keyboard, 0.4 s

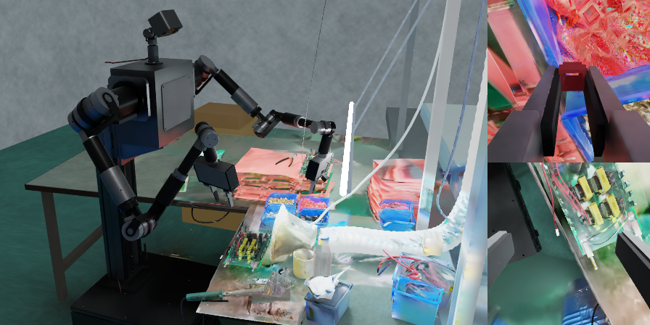R -69 704 1542, 20 95 24, 77 -1 -64, 58. L 291 817 1899, -19 98 11, -51 0 -86, 12. Camera 924, 0 34 94, 100 0 0

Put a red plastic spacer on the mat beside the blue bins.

L> a25 r39 w56 x5
